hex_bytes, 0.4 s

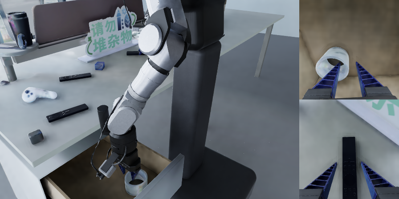R -62 478 1380, -50 87 -3, -6 0 100, 71. L -81 693 602, 0 100 0, -77 0 64, 46. Camera 754, 0 51 86, 100 0 0

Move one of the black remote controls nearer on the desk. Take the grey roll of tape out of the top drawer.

7FE7FD7FE8057FA801B46800800800800800800F7F
